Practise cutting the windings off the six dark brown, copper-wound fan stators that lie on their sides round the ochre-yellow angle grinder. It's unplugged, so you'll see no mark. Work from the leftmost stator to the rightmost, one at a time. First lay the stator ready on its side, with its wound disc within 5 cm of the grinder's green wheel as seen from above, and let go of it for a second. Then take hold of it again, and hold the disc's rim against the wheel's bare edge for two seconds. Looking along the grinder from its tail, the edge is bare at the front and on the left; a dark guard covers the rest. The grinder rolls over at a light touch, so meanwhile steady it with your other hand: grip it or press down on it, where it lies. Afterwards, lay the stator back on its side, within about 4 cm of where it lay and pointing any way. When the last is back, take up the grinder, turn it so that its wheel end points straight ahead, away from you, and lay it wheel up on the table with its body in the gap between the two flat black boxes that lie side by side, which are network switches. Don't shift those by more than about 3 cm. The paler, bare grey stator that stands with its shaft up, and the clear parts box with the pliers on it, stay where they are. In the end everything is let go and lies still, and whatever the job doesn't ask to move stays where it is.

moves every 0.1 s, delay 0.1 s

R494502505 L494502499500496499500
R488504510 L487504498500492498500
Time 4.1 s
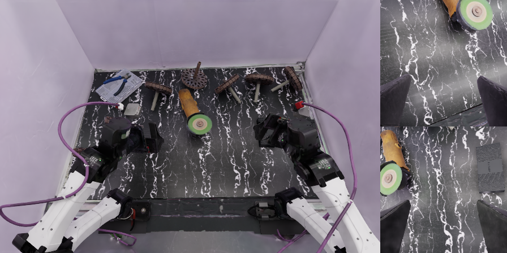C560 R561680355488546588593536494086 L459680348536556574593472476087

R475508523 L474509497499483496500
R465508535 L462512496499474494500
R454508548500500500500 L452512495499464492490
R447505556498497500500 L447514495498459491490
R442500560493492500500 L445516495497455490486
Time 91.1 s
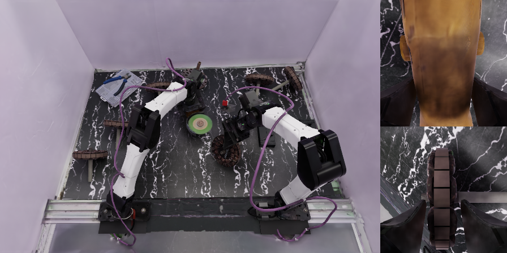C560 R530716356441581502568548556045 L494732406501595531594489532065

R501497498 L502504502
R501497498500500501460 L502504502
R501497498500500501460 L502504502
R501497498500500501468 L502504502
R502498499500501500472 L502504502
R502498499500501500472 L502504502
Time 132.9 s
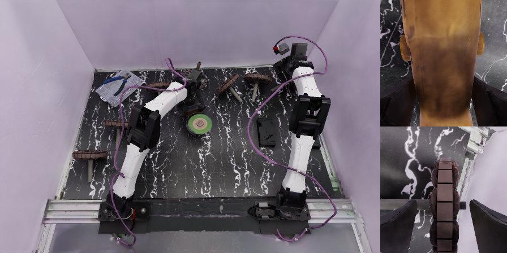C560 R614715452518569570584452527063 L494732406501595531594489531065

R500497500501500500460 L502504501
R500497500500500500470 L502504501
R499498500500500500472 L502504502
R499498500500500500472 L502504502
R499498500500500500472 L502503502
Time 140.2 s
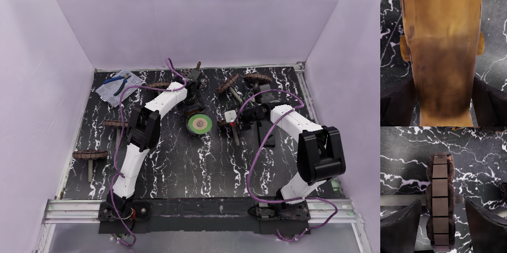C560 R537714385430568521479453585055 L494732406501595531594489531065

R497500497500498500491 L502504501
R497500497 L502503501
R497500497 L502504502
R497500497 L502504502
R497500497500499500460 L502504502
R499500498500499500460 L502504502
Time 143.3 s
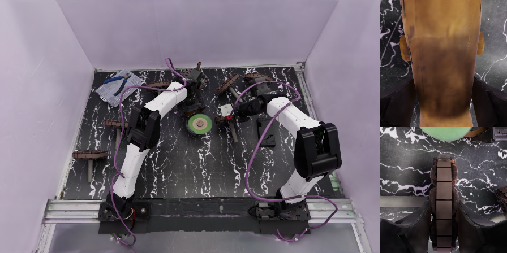C560 R532710386430570515476457587029 L494732406501595531594489531065

R472472507513498509490 L502504502
R479472510513498508490 L502504502
R480472510514498508490 L502503502
R483475512514498506490 L502503502
R487478513514499505490 L502504502
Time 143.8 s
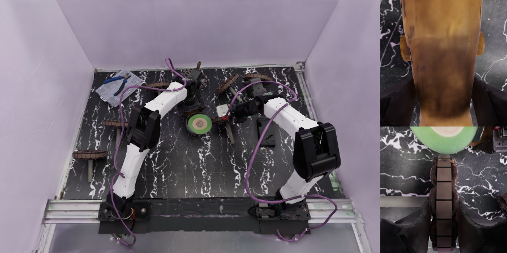C560 R529710385430570514477459588029 L494732406501595531594489531065

R487478513514499505490 L502503502
R487477513514499505490 L502503502
R487477513514499505490 L502503502
R487477513514499505490 L502503502
R487477513514499505490 L502503502
R487477513514499505490 L502503502
R487477513514499506490 L502503502
R488478513514498506490 L502503502
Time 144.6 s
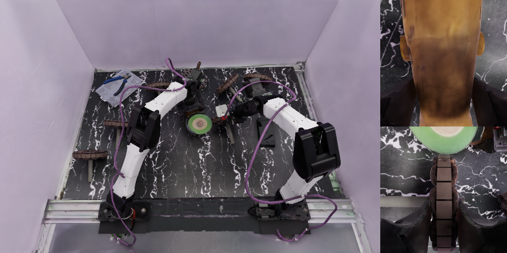C560 R529710385431571515477459588029 L494732406501595531594489531065

R488478513513498507490 L502503502
R488479513512497507490 L502503502
R488481513511497506490 L502503501
R488484513510497506490 L502503502
R489487513509497506490 L502503502
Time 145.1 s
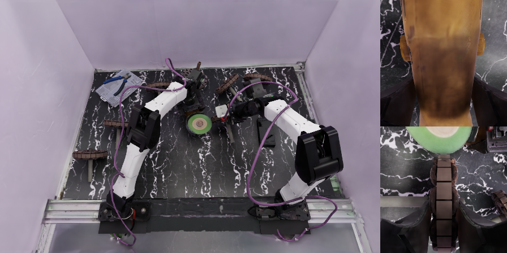C560 R529708385431570519478455587029 L494732406501595531595489531065

R489488513508497505490 L502503502
R490488513508497505490 L502503502
R490488513508497505490 L503503502
R490488513508497505490 L502503502
R490488513508498505490 L502503502
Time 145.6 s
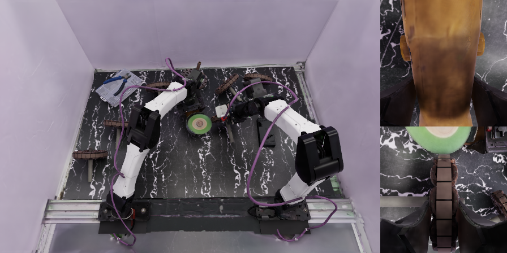C560 R529707385431570519478455586029 L494732406501595531595489531065

R490488513508498505490 L502503502
R490488513508498505490 L502503502
R490488513508498505490 L502503502
R490488513508498505490 L502503502
R490488513508498505490 L502503502
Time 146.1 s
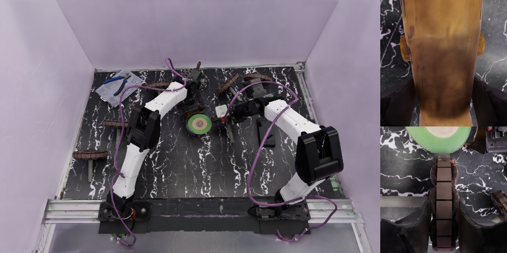C560 R529707385431570519478455586029 L494732406501595531595489531065

R490488513508498505490 L502504502
R490488513508498505490 L502503502
R490488513508498505490 L502503502
R490488513508498505490 L502503502
R490488513508498505490 L502503502
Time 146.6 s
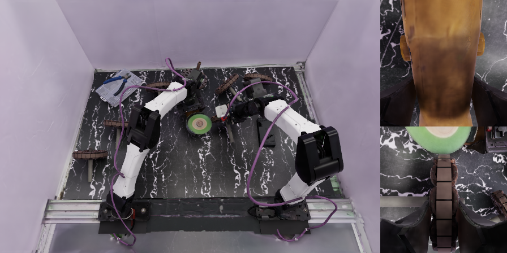C560 R529707385431570519478455586029 L494732406501595531595489531065

R490488513508498505490 L503503502
R490488513508498505490 L502503502
R490488513508498505490 L502503502
R490488513508498505490 L502503502
R490488513508498505490 L502503502
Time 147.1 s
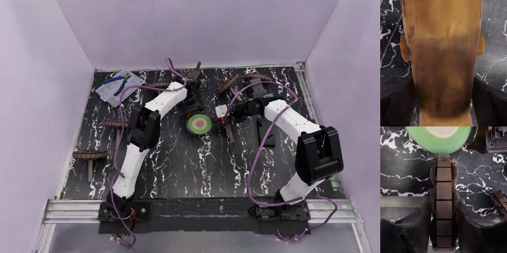C560 R529707385431570519478455586029 L494732406501595531595489531065

R512493517507502500490 L502503502
R533499521505506494490 L502503502
R550493525504510494490 L502503502
R566487529502515494490 L502503502
R585484541503525493490 L502503502
R595483551505531492490 L502503502
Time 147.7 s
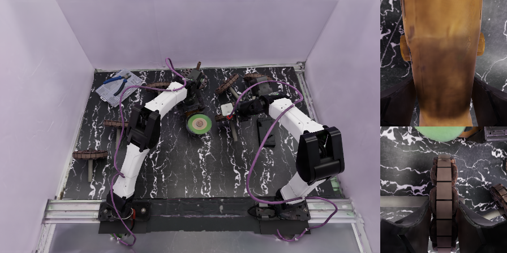C560 R536706387431569521481455587029 L494732406501595531595489531065

R600484555508535492490 L502503502
R602486555508538491490 L502503502
R605490549507540490490 L502503502
R609491546506541490490 L502503502
R613490545506542490490 L502503502
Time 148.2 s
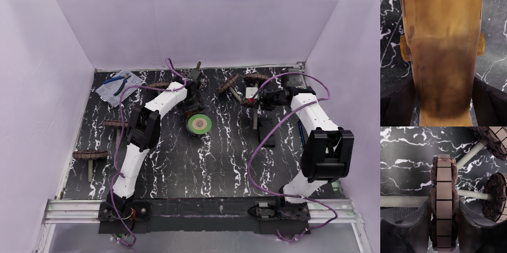C560 R564701400441568544509451587029 L494732406501595531595489531065

R616488546506543489490 L502504501
R617486552507543489490 L502503502
R617486557507543488490 L502503502
R614486564507543488490 L502503502
R612484567508543488490 L502503502
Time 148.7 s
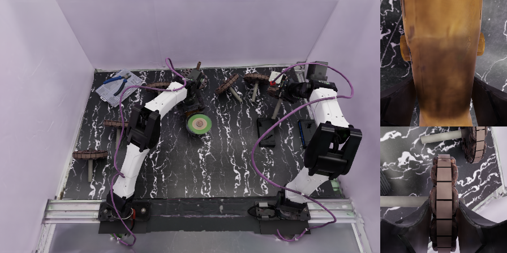C560 R592697410461568562538450578029 L494732406501595531595489531065

R604484570508543488490 L502503502
R599484571508543488490 L502503502
R588484571508540488490 L502503502
R578484569508538488490 L502503502
R569487562509534487490 L502503502
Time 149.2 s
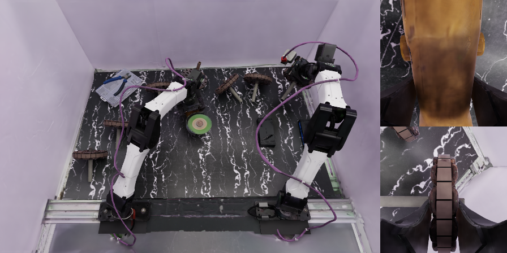C560 R611696434481567571557449564029 L494732406501595531595489531065

R561489555510531487490 L502503502
R554497541511526487490 L502503502
R550503531512523488490 L503503502
R551504517511522487490 L503503502
R554502512512522486490 L502503502
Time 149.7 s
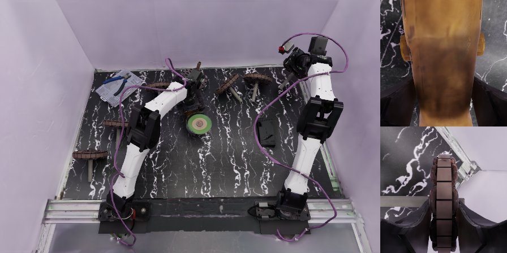C560 R613702450487566574563448557029 L494732406501595531595489531065

R557500510512522486490 L502503502
R557495508512522486490 L502503502
R558491509513522485490 L502503502
R558488512514522484490 L502503502
R555510502506522486490 L502503502
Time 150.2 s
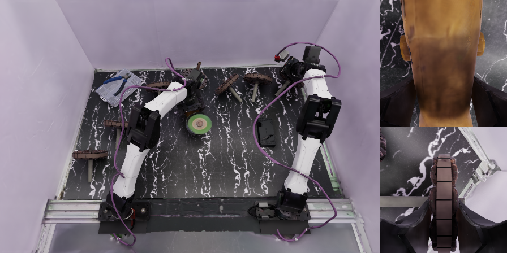C560 R612714449486568572564450559029 L494732406501595531595489531065

R552536489496522489490 L502503502
R547565467480522492490 L502503502
R541592447467521495490 L502503502
R537606435458521497540 L502503502
R533619422449521499540 L502503502
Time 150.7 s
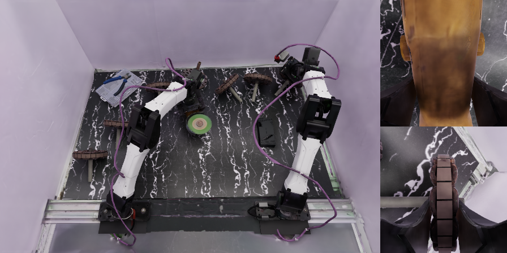C560 R612714450486566574564449558030 L494732406501595531595489531065

R533616421450521499540 L502503502
R532624415448521500512 L502503502
R533627408448521500508 L502503502
R534620406450521500505 L502503502
R536604398451521499500 L502503502
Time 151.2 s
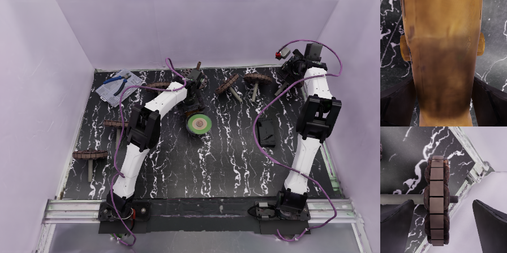C560 R612711450486567573564450559076 L494732406501595531595489531065

R538586390453520500500 L502503502
R537552395461518499500 L502503502
R534527405469516499500 L502503502
R527519426478512499500 L502503502
R521526442481510501500 L502503502
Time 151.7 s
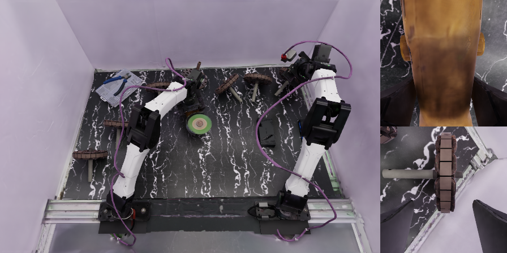C560 R614700439485567573563450559076 L494732406501595531595489531065

R519543460482509502500 L502503502
R521556474481509503500 L502503502
R526571480476512504500 L502503502
R529576482473515504500 L502503502
R533578482470518504500 L502503502
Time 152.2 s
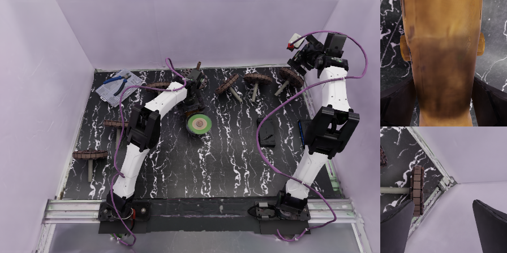C560 R608674439475547584555435553076 L494732406501595531595489531065

R535589481466520504500 L502503502
R538606478462522505500 L502503502
R539624476458523506500 L502503502
R540637475455523507500 L502503502
R540639475454523507500 L502503502
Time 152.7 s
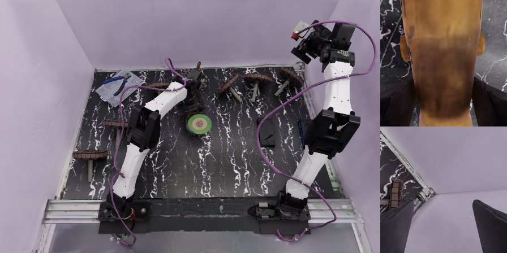C560 R608659442473537589552427546076 L494732406501595531595489531065

R540639475455523507500 L502503502
R540638475455523507500 L502503502
R538634476456522506500 L502503502
R536624475459521505500 L502503502
R533603475464519502500 L502503502
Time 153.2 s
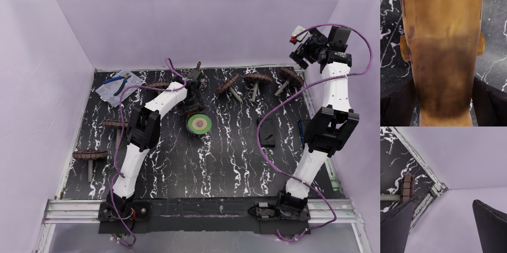C560 R609672442474547585556436552076 L494732406501595531595489531065

R527576475472516500500 L502503502
R519547479480513497500 L502503502
R513526482486509496500 L502503502
R510513487491507495500 L502503502
R507508490493505496500 L502503502
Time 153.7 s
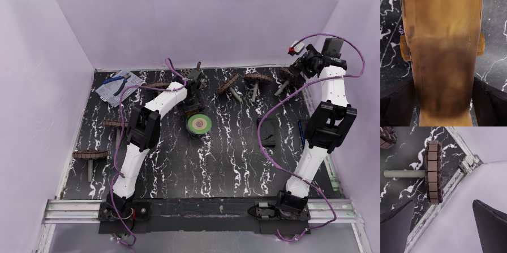C560 R615693437482565574565451559076 L494732406501595531595489531065

R505504494496503497500 L502503502
R502501497498501498500 L502503502
R501498500 L502503502
R499496502 L503503502
R499495503 L502503502
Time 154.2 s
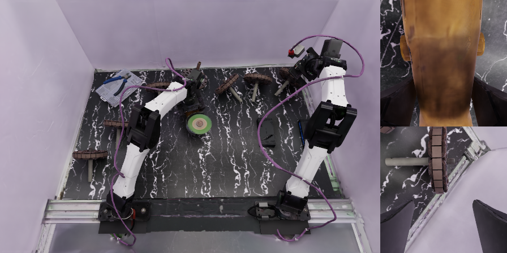C560 R617695434487570571566453559076 L494732406501595531595489531065

R499495503 L502503502
R500495503 L502503502
R500495503 L502503501
R499495503 L502503502
R499496503 L502503502
R499497502 L502503502
R499499502 L502503502
R499499502 L502503502
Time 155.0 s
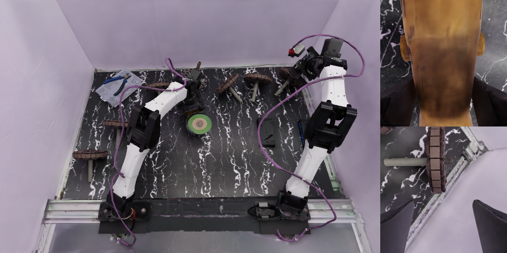C560 R617694434487569571566452558076 L494732406501595531595489531065

R498499502 L502503502
R499499501 L497486501503499500490
L492468501505499501490
L496454506509498498490
L501440511512499495490
L502421511514500493490
L502402510516502492490
L507391503516511492490
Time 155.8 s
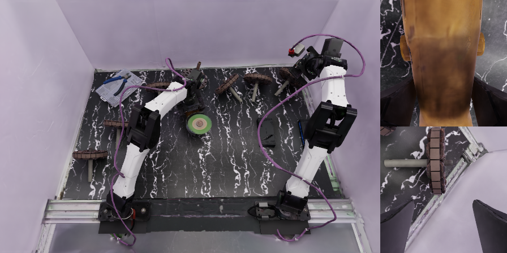C560 R617694434486569571565452559076 L494732406500595530595490531065

L512381499517520491490
L521380491519528490490
L526382481519533490490
L529390470518536490490
L532391461517538490490
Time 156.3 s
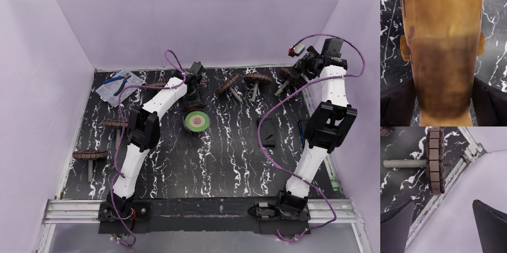C560 R617694435486568572565452558076 L497723404507595529599490510065

L534390459518538488490
L532389461519538486490
L528394464519537486490
L524403466518536486490
L522413468517535487490
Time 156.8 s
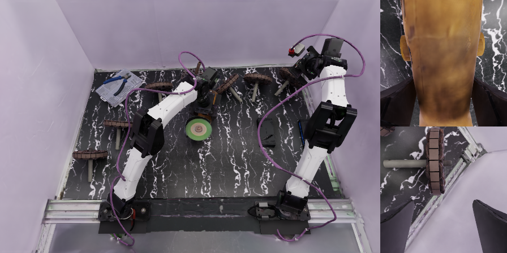C560 R617694435486568572565452558076 L510717390521595522594487467065

L520421470516534487490
L521426475515533487490
L522427478515533485490
L522429482515531484490
L522435484514530484490
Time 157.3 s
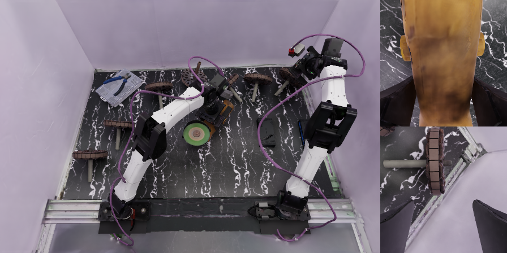C560 R617694435486568572565452558076 L517717380527596512575487436065

L520440486513527485490
L519444488512526485490
L518449490511524485490
L517453492510523485490
L516458496510520486490
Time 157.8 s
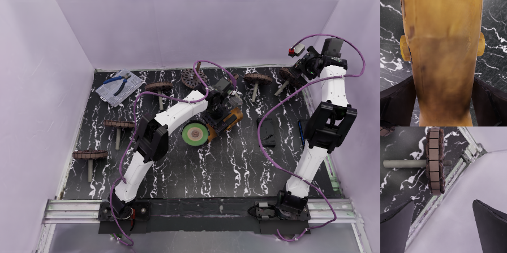C560 R617694435486568572565452558076 L521719376532595506554487417065

L516461499510517486490
L516465502509512486490
L516470504508508486490
L515471502507506487490
L514470501506504487490
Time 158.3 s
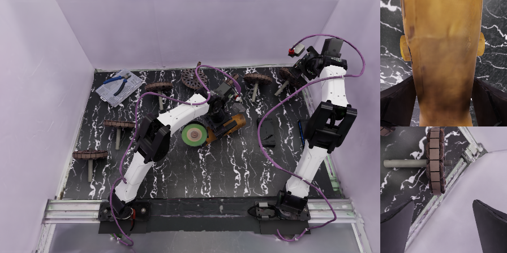C560 R617694435486568572565452559076 L522724375533594504543488410065

L508472498504503490490
L503474498502502494490
L498479497500501497490
L494483496499501499490
L490486494499500502490
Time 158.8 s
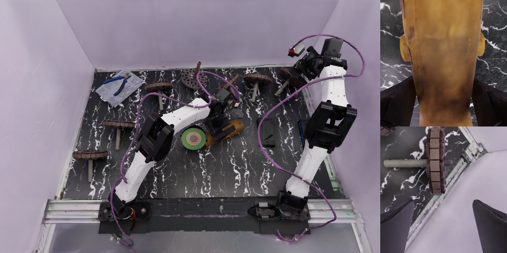C560 R617694434486568572565452559076 L521732374531595501542487410065

L484494493497500505490
L484495492497500505515
L483496492497500505515
R493502496499499500500 L482493492497500505515
R486504491498497500500 L481490492497500505500
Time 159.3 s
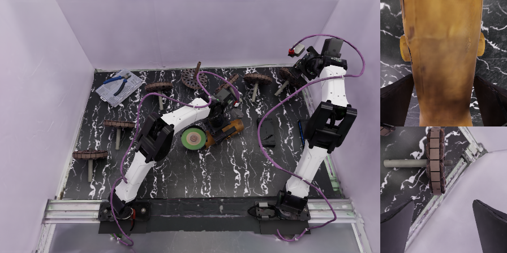C560 R617694434486569571565452559076 L521732374531595501542487410077

R469508480496492499500 L478483492497500505500
R452503471496487498500 L475475491497500505500
R435494463496479497500 L470458491497497505500
R427485461497474497500 L466442490498495504500
R424487458495469498507 L457421496503484502500
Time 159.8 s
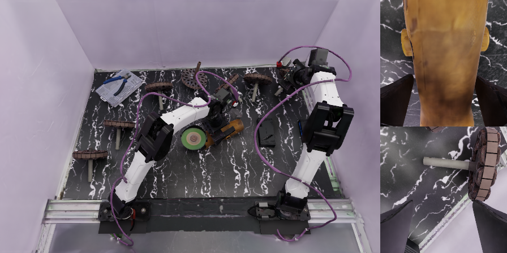C560 R603705425478577560558461571076 L518731374529596500544486411079

R424498451490467498507 L450407502508473500500
R423509446485465499508 L435411506509467499507
R423514442482463498500 L422425507508464500507
R423514439481462499500 L410450505503468502506
R424513437481462499500 L408465506501472503500
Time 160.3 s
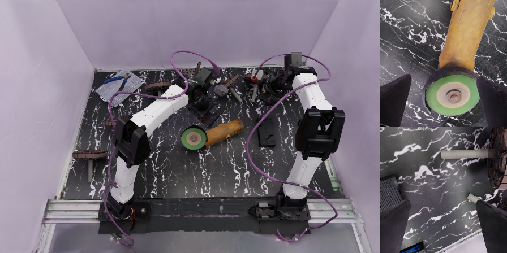C560 R574706411460583538523469592085 L504702380534592521567492426085

R425514436480463499500 L413474503498482504500
R427515436480464499500 L418475499497490504500
R429517437480467499500 L432477493496497504500
R431519440481470499500 L443480486495502504500
R441514449484477499500 L459482481495504503500
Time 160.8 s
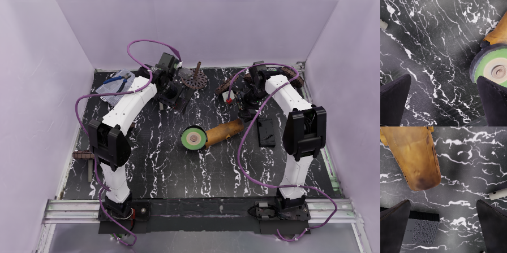C560 R545713392453589500478488597085 L476694390527591531583494444086

R450509457487482500500 L470481480496505502500
R465504468490489500500 L480481479497504501500
R476501476492493501500 L485482479497504501500
R487498484494497500500 L489484478497503501500
R494497489494499500500 L490484479497503501500
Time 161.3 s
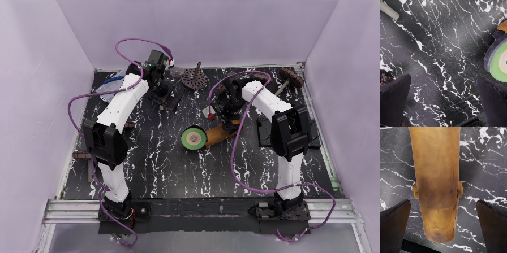C560 R527718380456588483458497591085 L469693390527592529582494442086

R498497491494500500500 L490485480497502501500
R498496491495500500500 L490485480497502501500
R498496491495500500500 L490487482
R498495491495500500500 L492491485
R498496492495500500500 L495497490
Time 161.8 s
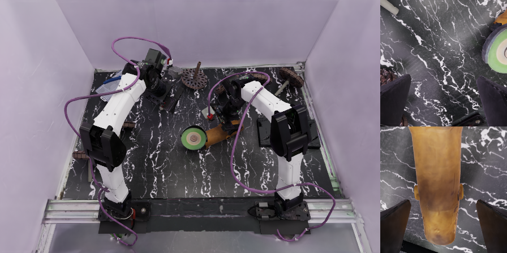C560 R527718379456588482458498591085 L468689387527592528580494441086

R499497494496500500500 L498503495
R500499495497500500500 L500506498
R501501497 L501505501
L501505502
L501504502
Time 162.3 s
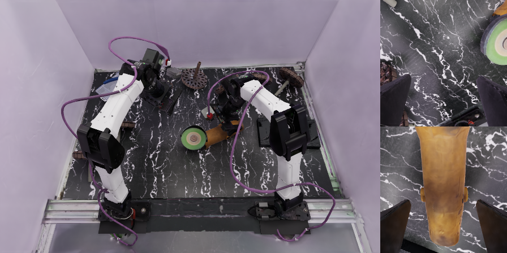C560 R527717377456587478457501590085 L466688384527593526580494441086

L501505502
L501504502
L501504502
L501504502
L501504502
L501504502
L501502501
L500501501
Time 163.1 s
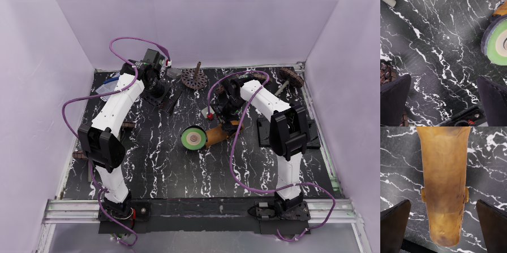C560 R527717377456587478457502590085 L466688385526593525580493441086

hold
hold
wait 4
R493506497
R486512495500499500500
R479525491
